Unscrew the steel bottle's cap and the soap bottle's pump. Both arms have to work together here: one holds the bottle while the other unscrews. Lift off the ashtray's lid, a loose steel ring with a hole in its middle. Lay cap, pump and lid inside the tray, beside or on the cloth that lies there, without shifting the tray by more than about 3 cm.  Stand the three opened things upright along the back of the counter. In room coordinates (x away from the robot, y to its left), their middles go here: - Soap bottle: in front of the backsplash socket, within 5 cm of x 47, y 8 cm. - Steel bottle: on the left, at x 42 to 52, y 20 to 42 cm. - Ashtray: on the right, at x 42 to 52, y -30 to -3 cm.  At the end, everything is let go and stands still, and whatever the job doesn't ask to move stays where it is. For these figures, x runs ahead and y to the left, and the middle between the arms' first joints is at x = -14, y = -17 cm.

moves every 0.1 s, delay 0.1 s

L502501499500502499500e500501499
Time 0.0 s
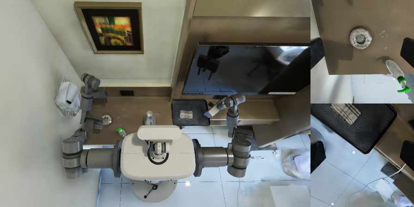C563 R612802387498596527577484562094e644790337 L396800401500600501600500501094e386780353

R497501500 L508506495498506497500e501504497
R497501500 L518511489496512493500e503507494
R498500500 L527514483496518490500e504511491
L533516477495522486500e506514488
L539517471495526483500e507516485
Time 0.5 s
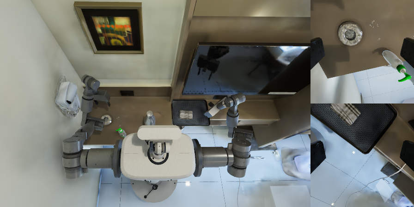C563 R612802387498596527577484562094e644790337 L405804395512599494597487479094e387783350

L544515465495530480500e508517483
L547511460496532477500e509518481
L547506456498532474500e510519479
L546500452499531471500e511519477
L544494450500531469500e511519476
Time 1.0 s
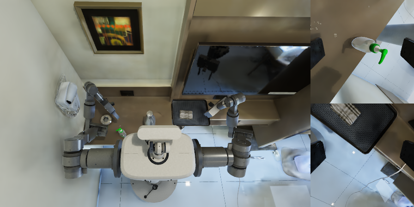C563 R612802387498596527577484562094e644790337 L430810375543586471554450432094e393792341

L540488450502529467500e511518475
L535482451504526466500e510517474
L529478453505524466500e510515475
L522476456505520467500e510514476
L517475461505517469500e509512478
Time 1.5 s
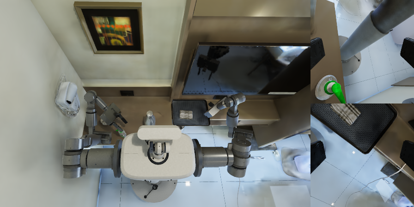C563 R612802387498596527577484562094e644790337 L450801349566553447476448418094e399801328

L513475466505514472500e508510480
L509477472505511475500e507508483
L505481478504507480500e505506485
L502486484503505486500e504505489
L501492491501503492500e502502494
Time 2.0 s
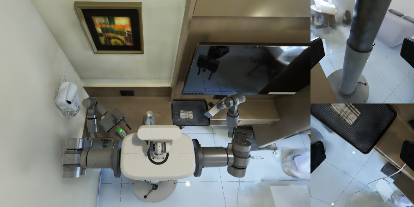C563 R612802387498596527577484562094e644790337 L455789333572527436440477423094e403806319

L501497497e500501497
hold
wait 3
L502499500500499499500e500501498
L508497499499498495500e501503493
L516494498498497491500e503505486
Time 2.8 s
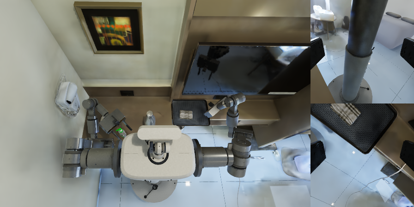C563 R612802387498596527577484562094e644790337 L456788331573522435438482424094e404807316

L523492497498495487500e505508479
L528490498497492483500e506509471
L531488500496489481500e508510464
L533487504496486480500e509509460
L534488508496483480500e510508455
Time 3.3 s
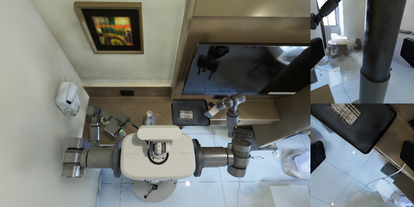C563 R612802387498596527577484562094e644790337 L471782332585496447447497415094e407811302

L532491514496480480500e511506451
L529495519496477482500e511504448
L525501523495474485500e511501445
L520508527495471488500e512497443
L514517529495470492500e513494444
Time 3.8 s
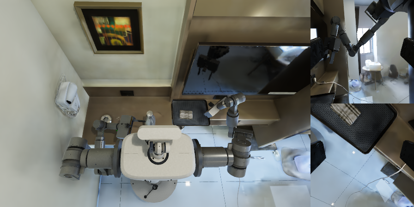C563 R612802387498596527577484562094e644790337 L486779342592463488490506401094e414813275

L509526528494469496500e513490444
L503533525494469500500e512487446
L498541521493471503500e511484449
L495547517492473507500e511483453
L492549510492476509500e510481457
